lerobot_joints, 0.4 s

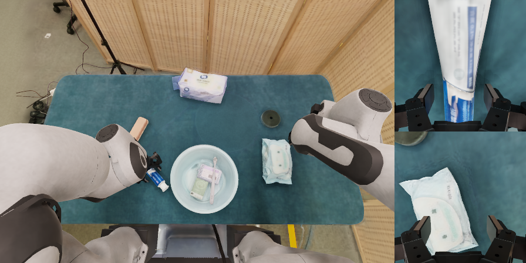R joints 3 -10 -26 -154 -8 145 -43, 373 -402 151, 0 0 -100, -31 -95 0, 65. L joints -31 4 15 -166 -44 158 -64, 273 169 26, -18 -20 -96, 72 -69 1, 57. Camera 139 -24 858, 37 1 -93, 3 -100 0
{"right_j1.pos": 2.6, "right_j2.pos": -10.3, "right_j3.pos": -26.0, "right_j4.pos": -154.5, "right_j5.pos": -7.8, "right_j6.pos": 144.6, "right_j7.pos": -43.4, "right_grip.pos": 76, "left_j1.pos": -30.6, "left_j2.pos": 4.2, "left_j3.pos": 14.8, "left_j4.pos": -166.3, "left_j5.pos": -43.8, "left_j6.pos": 157.6, "left_j7.pos": -64.0, "left_grip.pos": 67}

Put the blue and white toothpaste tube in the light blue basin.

{"right_j1.pos": 2.6, "right_j2.pos": -10.3, "right_j3.pos": -26.0, "right_j4.pos": -154.5, "right_j5.pos": -7.8, "right_j6.pos": 144.6, "right_j7.pos": -43.4, "right_grip.pos": 76, "left_j1.pos": -30.5, "left_j2.pos": 5.3, "left_j3.pos": 14.2, "left_j4.pos": -165.8, "left_j5.pos": -43.9, "left_j6.pos": 157.3, "left_j7.pos": -64.3, "left_grip.pos": 0}
